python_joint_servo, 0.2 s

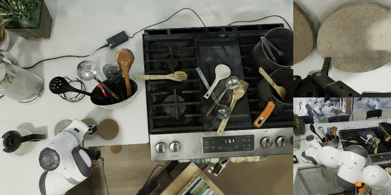R joints -110 -41 112 -110 33 139 28, 675 65 28, 28 -23 -93, 61 79 -1, 82. Camera 422 -114 942, 16 -15 -98, -69 -73 0
arm.servo_j([-1.920, -0.708, 1.954, -1.918, 0.572, 2.431, 0.480])
arm.gripper.move(0.082)

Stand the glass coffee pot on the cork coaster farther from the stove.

arm.servo_j([-1.881, -0.561, 1.923, -1.916, 0.526, 2.438, 0.256])
